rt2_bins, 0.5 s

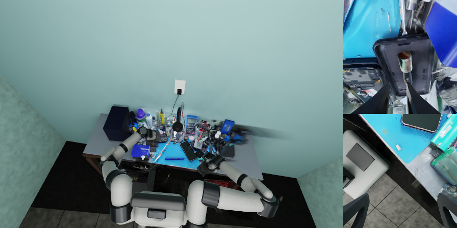R 318 -256 119, 18 18 -97, 70 -72 0, 84. L 524 119 73, 26 4 -96, -13 99 1, 21. Camera -100 -36 1203, 63 2 -78, 7 -100 3

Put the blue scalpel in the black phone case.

0 128 128 128 128 128 128 17 41 92 128 145 136 36 196
